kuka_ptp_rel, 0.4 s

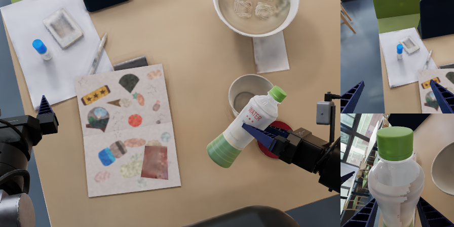R joints 20 -86 39 -126 -58 -32 -45, 271 -210 182, 76 58 -29, 11 -55 -83, 56. L joints -9 9 8 -137 16 84 92, 442 221 233, 80 -13 -58, -16 -99 0, 103. Camera 172 -5 1021, 20 -6 -98, -30 -95 0

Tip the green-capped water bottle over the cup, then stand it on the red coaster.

R: PTP_REL {A1 10.87, A2 0.09, A3 -5.46, A4 -2.20, A5 -1.73, A6 -3.25, A7 -20.16}
R: GRIP(39.8)
